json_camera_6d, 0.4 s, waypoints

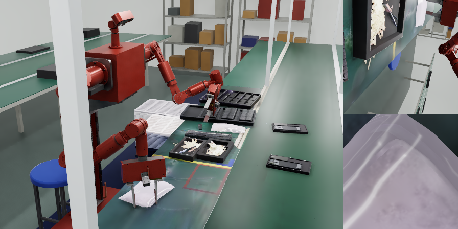R -102 335 1493, 4 98 19, -96 9 -27, 79. L 186 -4 2108, -33 60 -73, -2 -78 -62, 82. Camera 841, 0 -94 -34
{"right": {"position": [-0.102, 0.335, 1.493], "rotation": [0.280, 0.171, -0.944, -0.959, 0.094, -0.268], "gripper": 0.079}, "left": {"position": [0.186, -0.004, 2.108], "rotation": [0.945, 0.185, -0.270, -0.025, -0.782, -0.623], "gripper": 0.082}}

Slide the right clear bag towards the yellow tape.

{"right": {"position": [-0.116, 0.331, 1.504], "rotation": [0.225, 0.188, -0.956, -0.974, 0.074, -0.215], "gripper": 0.080}, "left": {"position": [0.172, 0.001, 2.095], "rotation": [0.922, 0.209, -0.325, -0.026, -0.806, -0.591], "gripper": 0.081}}
